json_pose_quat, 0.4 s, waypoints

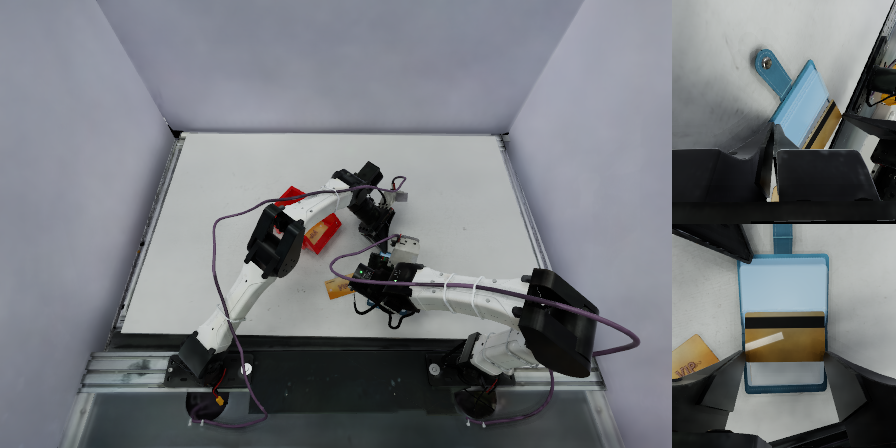R 195 -134 44, 62 -22 -75, -31 -95 3, 84. L 316 -129 17, -36 -67 -65, -58 -38 72, 0. Camera -110 8 857, 51 0 -86, 0 -100 0
{"right": {"position": [0.195, -0.134, 0.044], "rotation": [0.068, 0.924, -0.142, 0.348], "gripper": 0.084}, "left": {"position": [0.316, -0.129, 0.017], "rotation": [0.418, 0.831, -0.365, -0.031], "gripper": 0.000}}

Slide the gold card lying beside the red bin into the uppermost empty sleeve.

{"right": {"position": [0.191, -0.134, 0.036], "rotation": [0.064, 0.925, -0.142, 0.347], "gripper": 0.073}, "left": {"position": [0.316, -0.123, 0.007], "rotation": [0.401, 0.840, -0.364, -0.035]}}
